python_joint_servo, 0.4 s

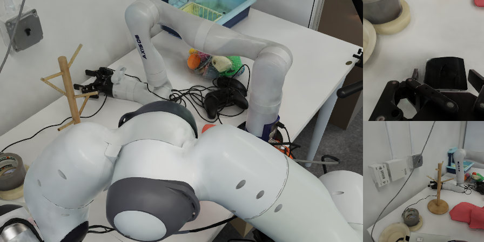R joints 40 52 1 -90 -58 126 -49, 598 337 28, 45 -49 -74, -74 -67 -1, 87. Camera -79 414 974, 55 -47 -69, -65 -76 0
arm.servo_j([0.695, 0.908, 0.025, -1.572, -1.008, 2.203, -0.849])
arm.gripper.move(0.087)

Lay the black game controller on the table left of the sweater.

arm.servo_j([0.685, 0.819, 0.044, -1.627, -0.995, 2.174, -0.877])
